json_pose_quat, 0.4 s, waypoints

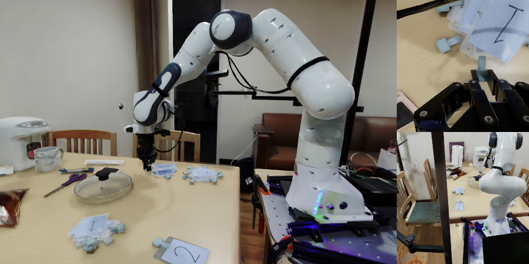R 624 -204 43, 0 1 -100, -85 53 0, 21. Camera 257 609 417, 16 -96 -23, -99 -16 1
{"arm": {"position": [0.624, -0.204, 0.043], "rotation": [0.002, -0.484, 0.875, 0.002], "gripper": 0.021}}

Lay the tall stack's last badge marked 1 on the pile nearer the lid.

{"arm": {"position": [0.629, -0.207, 0.029], "rotation": [-0.007, -0.488, 0.873, 0.003], "gripper": 0.000}}
